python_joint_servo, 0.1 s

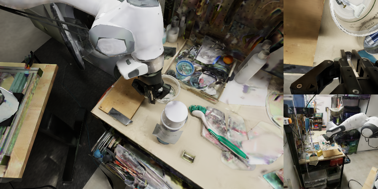R joints 28 29 -31 -93 3 126 106, 711 -20 92, 12 -21 -97, 95 -27 18, 16. Camera 687 -285 651, -3 45 -89, 100 6 0
arm.servo_j([0.487, 0.514, -0.543, -1.619, 0.051, 2.202, 1.851])
arm.gripper.move(0.016)

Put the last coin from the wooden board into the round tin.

arm.servo_j([0.484, 0.683, -0.585, -1.375, -0.012, 2.123, 1.923])
arm.gripper.move(0.000)
